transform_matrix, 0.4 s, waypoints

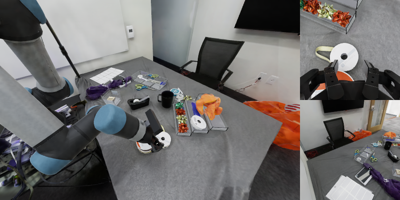R 454 -480 83, 51 -11 -85, -26 -96 -3, 51. Camera 311 -657 537, 40 62 -67, 81 -58 -6
matrix: 0.817 -0.262 0.514 0.454 -0.237 -0.965 -0.114 -0.480 0.526 -0.029 -0.850 0.083; gripper: 0.051

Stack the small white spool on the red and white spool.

matrix: 0.813 -0.272 0.515 0.486 -0.245 -0.962 -0.121 -0.494 0.528 -0.027 -0.849 0.036; gripper: 0.042
